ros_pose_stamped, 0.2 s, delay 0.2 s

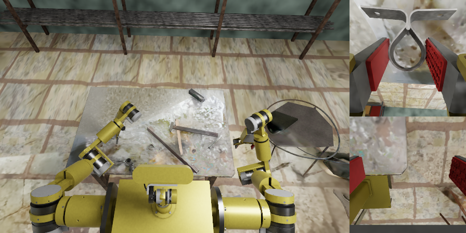R 416 -442 227, 4 -1 -100, -3 -100 0, 83. L 538 359 135, 1 38 -92, -100 -4 -3, 38. Camera -143 -24 1363, 56 -1 -83, 1 -100 2
right_pose: {position: {x: 0.4164, y: -0.4421, z: 0.2266}, orientation: {x: 1.000, y: -0.017, z: 0.018, w: 0.003}}
right_gripper: {position: 0.0830}
left_pose: {position: {x: 0.5376, y: 0.3587, z: 0.1348}, orientation: {x: -0.709, y: 0.677, z: 0.131, w: 0.146}}
left_gripper: {position: 0.0380}

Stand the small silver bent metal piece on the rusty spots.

right_pose: {position: {x: 0.4164, y: -0.4421, z: 0.2265}, orientation: {x: 1.000, y: -0.017, z: 0.018, w: 0.003}}
left_pose: {position: {x: 0.4393, y: 0.4837, z: 0.0762}, orientation: {x: -0.626, y: 0.591, z: 0.364, w: 0.356}}
left_gripper: {position: 0.0000}
